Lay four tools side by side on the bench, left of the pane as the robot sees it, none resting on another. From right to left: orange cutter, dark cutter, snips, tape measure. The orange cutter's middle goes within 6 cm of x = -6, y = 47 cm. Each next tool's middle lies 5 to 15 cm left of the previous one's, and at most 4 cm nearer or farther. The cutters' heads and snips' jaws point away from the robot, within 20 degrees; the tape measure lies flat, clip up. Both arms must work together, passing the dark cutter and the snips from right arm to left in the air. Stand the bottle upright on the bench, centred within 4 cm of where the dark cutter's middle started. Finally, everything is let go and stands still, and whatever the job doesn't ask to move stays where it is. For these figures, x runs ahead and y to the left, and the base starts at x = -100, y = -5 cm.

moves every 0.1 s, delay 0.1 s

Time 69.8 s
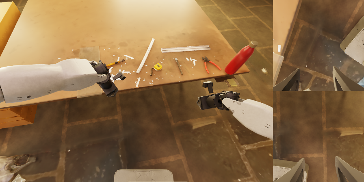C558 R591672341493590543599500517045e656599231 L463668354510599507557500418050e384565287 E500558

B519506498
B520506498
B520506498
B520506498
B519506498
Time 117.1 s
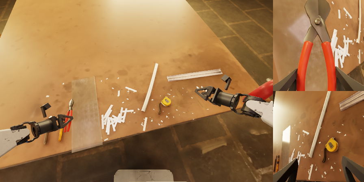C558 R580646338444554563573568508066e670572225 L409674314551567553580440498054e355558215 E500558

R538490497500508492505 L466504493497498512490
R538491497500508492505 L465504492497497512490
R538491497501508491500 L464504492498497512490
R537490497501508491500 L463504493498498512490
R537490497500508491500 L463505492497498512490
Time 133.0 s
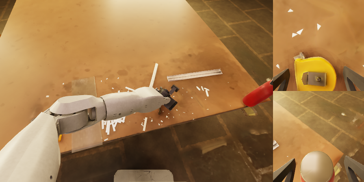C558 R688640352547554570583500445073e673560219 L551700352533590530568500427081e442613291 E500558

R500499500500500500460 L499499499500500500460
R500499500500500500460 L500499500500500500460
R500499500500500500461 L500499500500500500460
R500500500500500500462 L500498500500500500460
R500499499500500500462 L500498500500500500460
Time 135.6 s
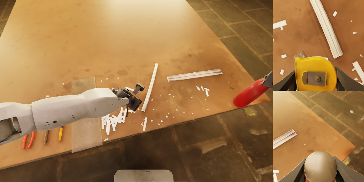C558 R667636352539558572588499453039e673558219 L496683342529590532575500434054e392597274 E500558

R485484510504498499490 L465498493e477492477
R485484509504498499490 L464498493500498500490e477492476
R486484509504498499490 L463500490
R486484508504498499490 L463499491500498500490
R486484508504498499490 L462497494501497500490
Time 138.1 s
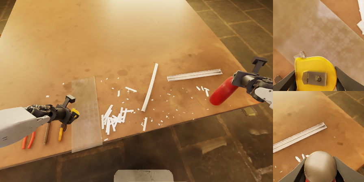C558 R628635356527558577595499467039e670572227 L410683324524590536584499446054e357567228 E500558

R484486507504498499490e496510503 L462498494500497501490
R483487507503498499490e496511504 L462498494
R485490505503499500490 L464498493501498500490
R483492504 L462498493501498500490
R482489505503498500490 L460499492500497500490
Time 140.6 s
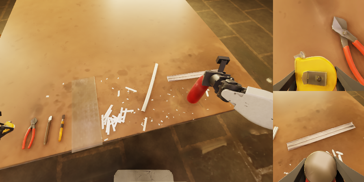C558 R592637359516557581598499482039e659594238 L322689307518590539591500459054e356563220 E500558

R499498505 L497514501e504517502
R501495506503500500490 L497515498e504515501
R502496505503501500490 L496519492e504515502
R501497504 L498519489
R501498503 L502514493
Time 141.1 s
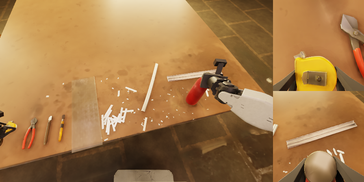C558 R591640359516556581598498482039e658595238 L320694308518590540591500459054e357570223 E500558

R500499503 L502508500
R500500502 L500506502
R499502501 L500505503
R499502501e497506496 L500503502
Re497506496
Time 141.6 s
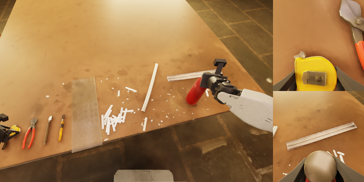C558 R591640360516555582598498482039e657596238 L321701306519591538591499459054e359574224 E500558

L500498501
L501498502
L500498502
L500498501
hold
hold
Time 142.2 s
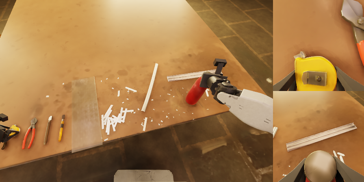C558 R592640360516554583598499482039e657598237 L321701306518590539591499459054e359574224 E500558

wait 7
R500499500500500500521 L500499500500500500521
R500498500500500500521 L500499500500500500521
R500499500500500500519 L500499500500500500519
R504499499
R503499499
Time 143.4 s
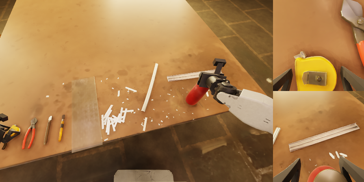C558 R590640361514554583599501483058e657598237 L321700306519590539591499458073e359574224 E500558

R503499499
R502499500
R500493492 L501486500
R498488483 L502473500
R495486478 L501464498
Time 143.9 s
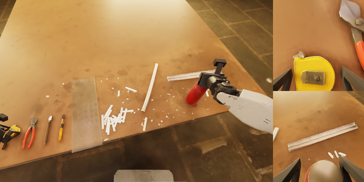C558 R590639359515554583598500482058e657597236 L322699306519590538591498458073e358572223 E500558

R498485478 L500461500
R499484480 L504463499
R497485479 L509466498
R497488477e491517466 L512467497
R496490473e469553446 L514466497
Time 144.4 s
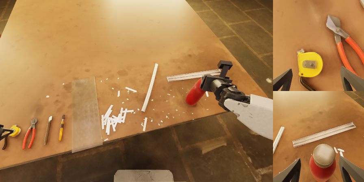C558 R589632350514553584598501483058e659595231 L325684304518590539591499459073e355558216 E500558

R494491471e452578437 L516467497
R493495467e445587433 L510472497
R497498464497501501500e445581433 L508480498
R503498468497502500500e449571438 L504489498
R507497470498503500500e453561443 L504491500
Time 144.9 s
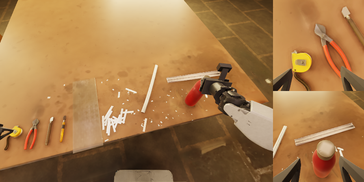C558 R588630348513552584599500485058e654609222 L334675303518590538591499459073e357549211 E500558

R508498471498503500500e457552450 L505491500
R506501473497503500500e463543458 L506491501
R503502478497502501500e469534467 L505491501
R497504485e477524479 L501492500
R495504491 L502495499
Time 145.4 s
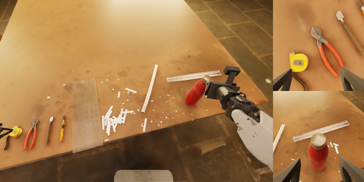C559 R588628337514554583599500483058e641625206 L336672298518590539591499459073e356547205 E500558

R498500494 L504495500
R501498497e487511492 L503495501
Re487511494 L501497502
R498503498 L499499502
R496504498
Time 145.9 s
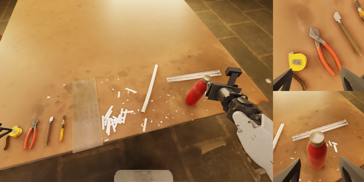C559 R588627335515554583598500482058e636629203 L338669297518590538591499459073e356544203 E500558

hold
hold
hold
hold
hold
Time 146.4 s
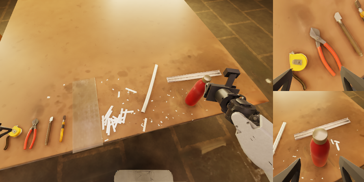C559 R587628335514555583599501483058e635630202 L337669298518590539591499459073e356544203 E500558

hold
hold
hold
hold
hold
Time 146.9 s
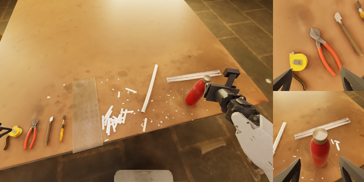C559 R587628335514555583599501483058e635630202 L337669298518590539591499460073e356544203 E500558

hold
hold
hold
hold
hold
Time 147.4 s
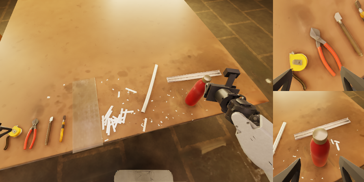C559 R587628335514555583599501483058e635630202 L337669298518590539591499460073e356544203 E500558

done
